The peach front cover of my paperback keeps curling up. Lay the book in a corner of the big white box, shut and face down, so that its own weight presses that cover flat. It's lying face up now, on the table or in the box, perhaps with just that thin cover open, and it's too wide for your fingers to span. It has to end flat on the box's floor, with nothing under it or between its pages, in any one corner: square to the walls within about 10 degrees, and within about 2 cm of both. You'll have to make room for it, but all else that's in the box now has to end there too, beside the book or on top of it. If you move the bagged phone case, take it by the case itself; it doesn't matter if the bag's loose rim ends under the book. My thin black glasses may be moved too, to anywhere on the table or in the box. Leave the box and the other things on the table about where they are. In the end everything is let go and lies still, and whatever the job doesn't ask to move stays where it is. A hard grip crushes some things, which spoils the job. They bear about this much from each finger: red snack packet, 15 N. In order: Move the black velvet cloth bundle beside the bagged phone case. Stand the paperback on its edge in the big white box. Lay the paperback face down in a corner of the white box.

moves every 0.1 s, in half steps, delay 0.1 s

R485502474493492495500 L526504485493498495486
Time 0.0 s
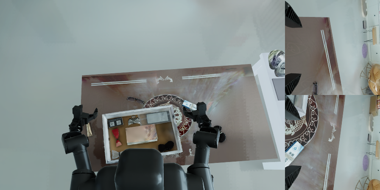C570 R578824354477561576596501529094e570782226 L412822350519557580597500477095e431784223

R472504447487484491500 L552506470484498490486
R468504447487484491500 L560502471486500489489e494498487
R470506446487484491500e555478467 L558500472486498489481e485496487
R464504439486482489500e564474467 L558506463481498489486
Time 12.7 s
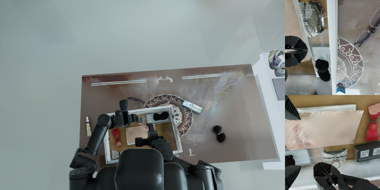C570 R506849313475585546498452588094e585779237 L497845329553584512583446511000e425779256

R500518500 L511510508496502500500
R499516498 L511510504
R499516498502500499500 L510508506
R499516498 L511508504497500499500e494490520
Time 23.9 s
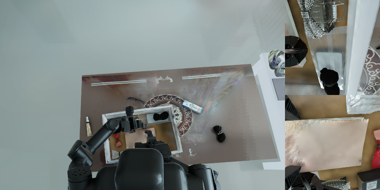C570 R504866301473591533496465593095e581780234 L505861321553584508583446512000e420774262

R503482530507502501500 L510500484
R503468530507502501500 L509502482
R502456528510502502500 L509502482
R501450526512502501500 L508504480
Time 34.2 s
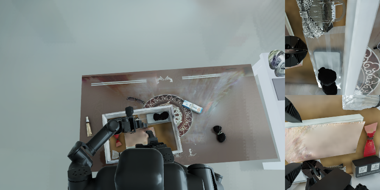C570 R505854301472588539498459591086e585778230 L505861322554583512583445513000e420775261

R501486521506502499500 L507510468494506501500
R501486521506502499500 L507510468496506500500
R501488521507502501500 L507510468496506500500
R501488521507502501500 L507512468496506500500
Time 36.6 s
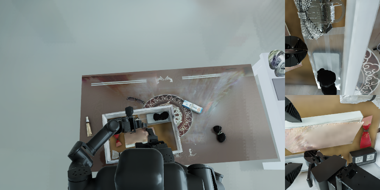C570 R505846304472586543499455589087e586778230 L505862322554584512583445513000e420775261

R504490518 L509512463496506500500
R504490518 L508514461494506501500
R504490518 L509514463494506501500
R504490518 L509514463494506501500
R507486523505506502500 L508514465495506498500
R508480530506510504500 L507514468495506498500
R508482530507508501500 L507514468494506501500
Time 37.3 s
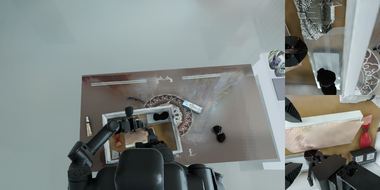C570 R505845305472586544500455589087e586778230 L505862322554583512582444513000e420775261

R508482530507508501500 L505514469494508501500
R509480529508510503500 L504514471495506498500
R509480529508510503500 L504514471495506498500
R509482529507510501500 L505514473496506500500
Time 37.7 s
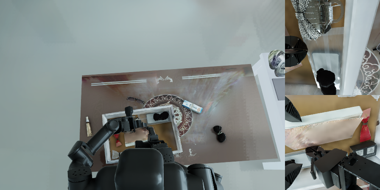C570 R505843307473584546505453588088e585779230 L505862323555582512582444513000e420775262

R509482529507510501500 L504514476496506500500
R511484528507510501500 L504514476496506500500
R510490522504506500500 L505512473496506500500
R510494517 L505512473496506502500
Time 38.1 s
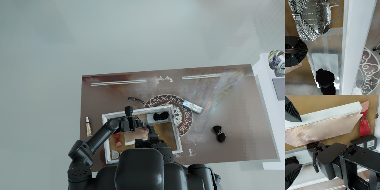C570 R505841309474583549510452587089e583779229 L505863323556582511581443513000e421774262

R510494515 L505512473
R510494515 L505510473
R510496515 L505510473
R510496515 L505510473
R510496515 L504510471
R510496515 L505510473
R509492518 L504512476
R509488523506502499500 L505512478
R508484527506504499500 L504512480
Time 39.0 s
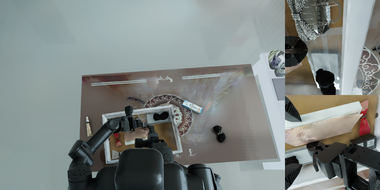C570 R505841309473583549510452587089e583779230 L505863323556582511581443512000e421774263

R507484528506504499500 L503512483
R508490521 L502510481
R509494518 L503510483
R508492521 L502510486
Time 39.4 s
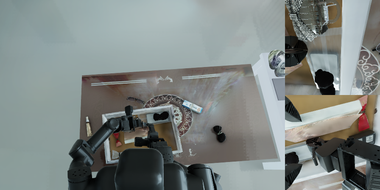C570 R505839312473582551511450586089e583779230 L505863324556582510581443512000e422774264

R509492518 L502510486
R510498511 L501508484
R511500508 L503508483
R511500508 L503508483
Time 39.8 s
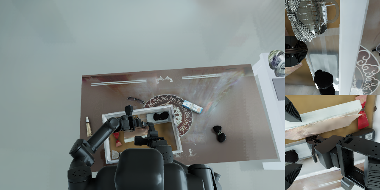C570 R505838314473582551511450586088e582780232 L505864324556582510581443512000e422774264

R510500506 L503508483
R510502506 L503508483
R510502506 L503508483
R510502506 L503508483
R509498514 L503506488
R507494519 L503506492
R507492523504504498500 L501506497
R505494524 L500504500
R503498525496500497500 L498478505
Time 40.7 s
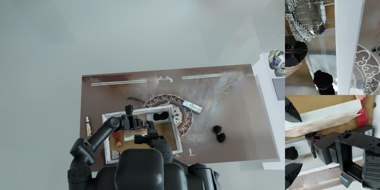C570 R504836317474581552512449585087e581780234 L505864325556582509582443512000e422773265

R501502526492498497500 L497452508
R502504528490498498500 L484438512501500502500
R504506522490500498500 L467438514
R505506520492500497500 L463442511502500504500
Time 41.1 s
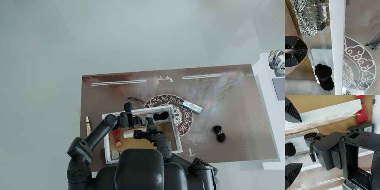C570 R503835322473584548510453588087e580780239 L502855326555583508582445512000e419772265

R503508516492498497500 L459448511
R502508519490498498500 L457448512499502503500
R502510519490500498500 L448450516
R505508511 L469466515
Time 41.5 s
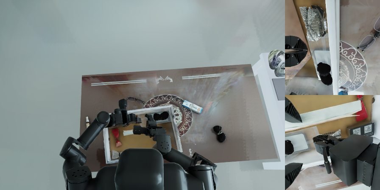C570 R503835326473586543508458590086e579780245 L493844328553584507584446512000e411769264

R505510506495500498500 L460480504507498505500
R503510507493498499500 L443478492511496508500
R503510510493498499500 L429476492513494509500e448496447
R503510507495500498500 L454484493510496506500e468500460
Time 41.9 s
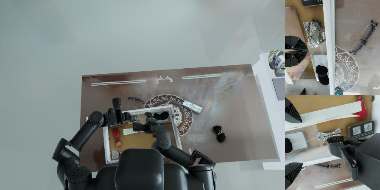C570 R502835328473587540508460592085e577780248 L483839330549586513585449511000e404767261

R504508505 L455486490509496505500
R504508503495500498500 L439482489512496507500
R504508503493500499500 L427482491513496509500
R503506501 L455488490507498505500
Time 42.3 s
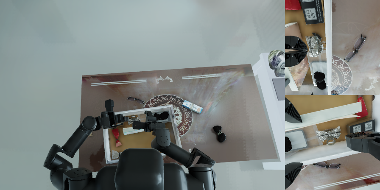C570 R502836330473588538507462592085e577780250 L471835329545587522587452510000e396764253

R504502498 L453490489505500506500
R503496496 L440490486509500509500
R504492498 L425488487511500510500
R502492499500500500514 L453492485507500505500
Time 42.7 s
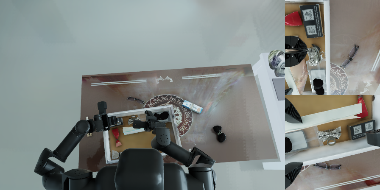C570 R503835330473589536507464593084e576780252 L460832327540587527590456508000e388759247

R497490493494496496500 L450494488505500506500
R490488485486492493496 L440492486508500507500
R488484488486492493494 L425490487509498509500
R492490493491494495493 L451494486505500506500e480476472
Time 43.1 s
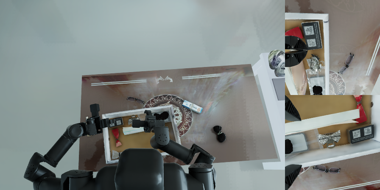C570 R502833328475592529503470595089e576779256 L448830325536587533591460507000e381752241

R491498491491494495500 L451496486505500506500e480474472
R488502484486492493500 L441492484508500507500
R484502485486492493500 L431492486509500509500
R487502491491494495500 L452494488505500506500
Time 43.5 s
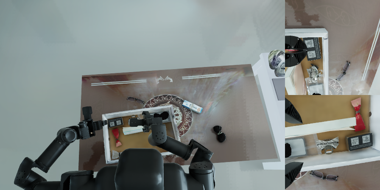C570 R499833325477595520497479598084e574777261 L436829323532587538593464505000e376745235

R482510486488492493506 L477500489
R477516480485490492506e479488539 L497502493
R477516484488490493505
R491510491493494495500
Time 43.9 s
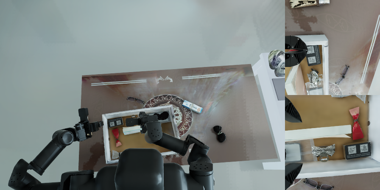C570 R495835322481598510490488599088e570776267 L431828322530587539594466505000e373740233

R491508491493496495505
R488508488491494495500
R487508491492494497500
R491508491492496497500e494486525
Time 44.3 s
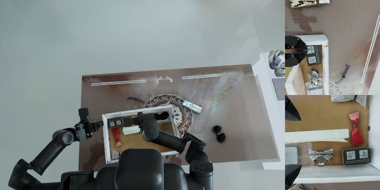C570 R493836320484599504486494599092e567774271 L432828322530587539594466505000e373740233

R490508489494496496500e493484528
R494506496496494495500
R494508492494496496500
R496504495
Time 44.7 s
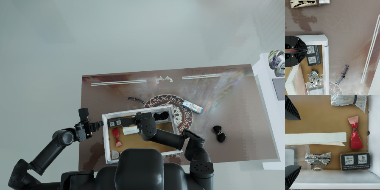C570 R491838319486599499483499599094e566772274 L432828322530587539594466505000e373740233

R498502496
hold
hold
R501518493500498500479
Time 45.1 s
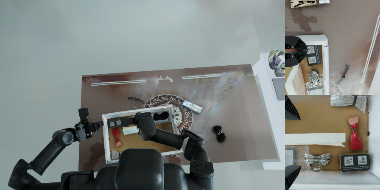C570 R491838318486599498483500599094e565772275 L432828322530587539594466505000e373740233

R502534490500496500479
R504538489497498499470
R503534496499500498480
R499520498500500500460
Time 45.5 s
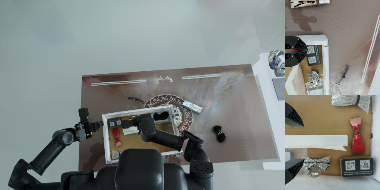C570 R491844317487599497481500598068e565774273 L432828322530587539594466505000e373740233

R500508496498500501460
R500500500500500500460
R501500502500500500461
R501500502500500500473
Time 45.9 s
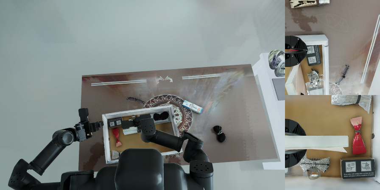C570 R491846317487599497481501598026e565774272 L432828322530587539594466505000e373740233

R501500502500500500474
R500500500500500500474
R500500500500500500474
R504480500
R506458499
R530446492490502498490e535474532
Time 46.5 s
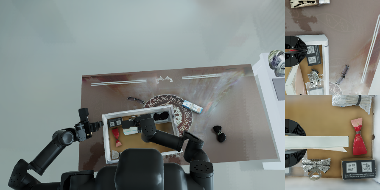C570 R492844316487599496481501598026e566773273 L432828322530587539594466505000e373740233

R553446481479504497490e549464538
R539468494488504497490
R506486504
R495496498
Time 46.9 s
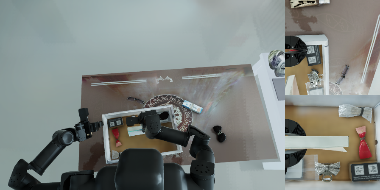C570 R500836314489599487484511598026e572769278 L432828322530587539594466505000e373740233

R495496498
R495496498
hold
hold
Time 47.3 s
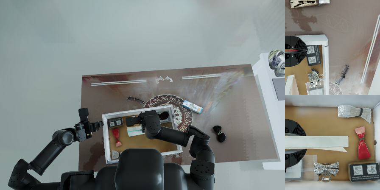C570 R499836314489599487483511598026e573769278 L432828322530587539594466505000e373740233

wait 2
R522500481496500500490
R545500459490500498490
R558502446486502498490
R535500466491502500490e538486500
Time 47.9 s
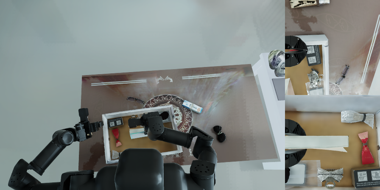C570 R505836309489598483484515597026e577768276 L432828322530587539594466505000e373740233

R533500467491502500490e536482505
R544496463492500497490
R555500449487500495490
R536502463490500498490
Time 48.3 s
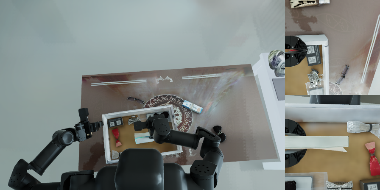C570 R513835301490597476485522596026e585766275 L432828322530587539594466505000e373740233

R536506465486500498490
R549506459479500497490e537478498
R551508462479502497490e537474502
R536512487476500496490
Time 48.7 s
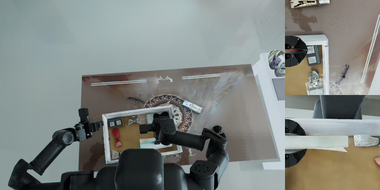C570 R522837292491593464486535593026e591763273 L432828322530587539594466505000e373740233

R525520497469500495490
R522530509468502493490
R517534512471502494490e470488539
R513538509480500494490e473488535
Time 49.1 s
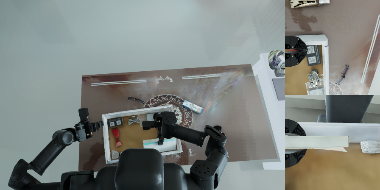C570 R526841291494583444487555583026e590762277 L432828322530587539594466505000e373740233

R516544510487500495490
R508530503492500497520
R505516502497500499520
R500514504498500501534e494490516
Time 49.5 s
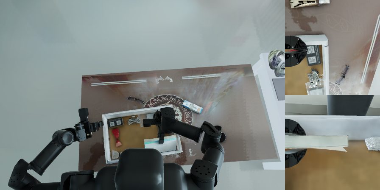C570 R528847293496578438488561578032e585761281 L432828322530587539594466505000e373740233

R502522508497502499524e489490519
R504526509499500498527
R503530505500500500518
R501532511500500500511
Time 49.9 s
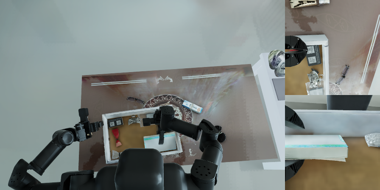C570 R527851295495578438488561578066e582761284 L432828322530587539594466505000e373740233

R501534515499500498505
R501536517
R503536516e468500513
R502528519e471498514
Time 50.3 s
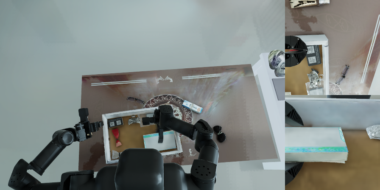C570 R526858298495578438488562578074e576762284 L432828322530587539594466505000e373740233

R504520522
R502512523
R502506523
R496502524
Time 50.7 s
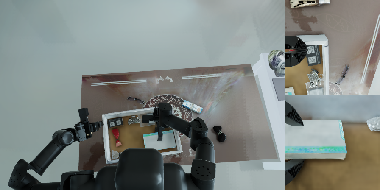C570 R526861302496578438488561578074e570762287 L432828322530587539594466505000e373740233

R489502523
R488502508
R490502494
R500500476
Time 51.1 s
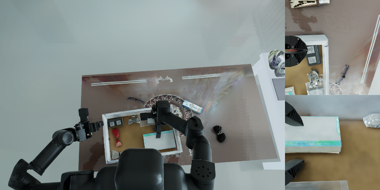C570 R523861306496578438488561578074e566762288 L432828322530587539594466505000e373740233

R506500462
R511504459
R509504463e531498494
R508502465e523496498
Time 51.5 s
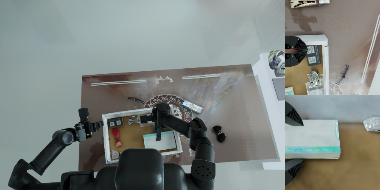C570 R523861300495578438488561578075e570762287 L432828322530587539594466505000e373740233

R510502471
R507502481
R505502487
R503494505
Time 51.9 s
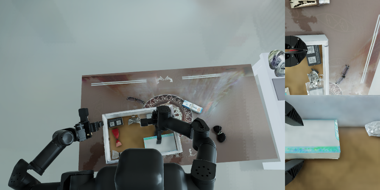C570 R523861296496578438488561578075e574761286 L432828322530587539594466505000e373740233

R501488517
R501450521
R501418515
R506408517505500502500
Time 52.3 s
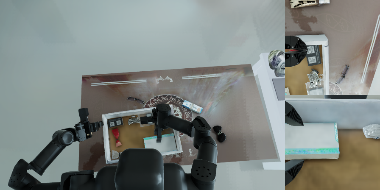C570 R524854299496578437489562578075e576759288 L432828322530587539594466504000e373740233

R510410515508500503500
R519422511518500505500
R522434509529500506500
R528438507531500505500
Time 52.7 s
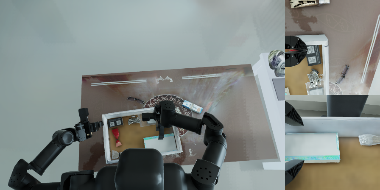C570 R526837302494584446488553584075e588751289 L432828322530587539594466504000e373740233

R528436507531498505500e571460477
R530436508534498506500
R532436507534498506500
R519462502517500503500
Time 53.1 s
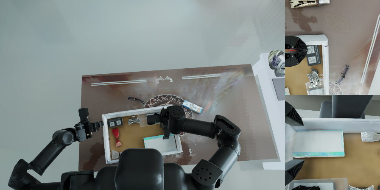C570 R532824304491594468486531594075e602744284 L432828322530587539594466504000e373740233

R504488500
hold
hold
hold
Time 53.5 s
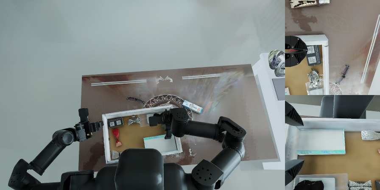C570 R534820304491596472485526595075e605741282 L432828322530587539594466504000e373740233

hold
hold
hold
hold
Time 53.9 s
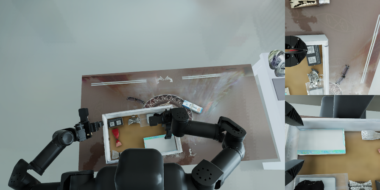C570 R534821304491596472485526595075e605741282 L432828322530587539594466504000e373740233

hold
hold
hold
hold
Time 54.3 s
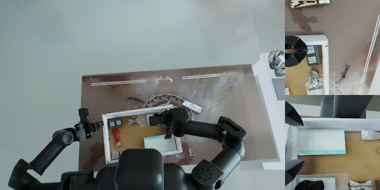C570 R534821304491596472485526595075e605741282 L432828322530587539594466504000e373740233

hold
hold
hold
hold
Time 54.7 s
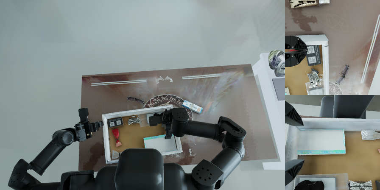C570 R534821304491596472485526595075e605741282 L432828322530587539594466504000e373740233

done
